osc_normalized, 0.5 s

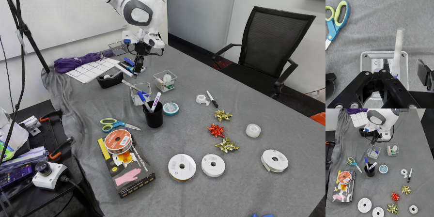R 578 7 150, -42 11 -90, 46 88 -11, 46. Camera 264 -721 618, 40 62 -67, 82 -57 -5

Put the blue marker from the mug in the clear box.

[-0.125, -0.351, 0.260, -0.167, -0.205, -0.480, -0.04]
